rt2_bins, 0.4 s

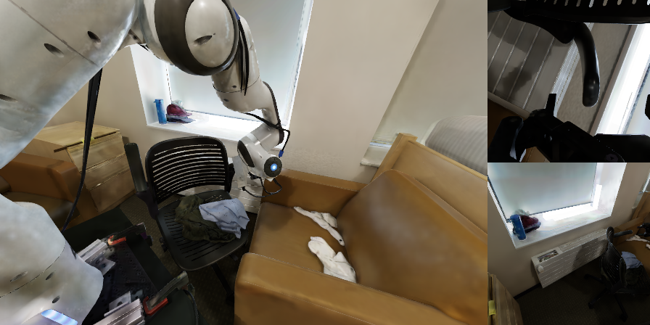R 713 68 35, 55 68 -48, 16 48 86, 88. Camera 98 -358 458, 70 52 -48, 62 -78 7

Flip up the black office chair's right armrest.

0 141 142 118 128 128 128 0
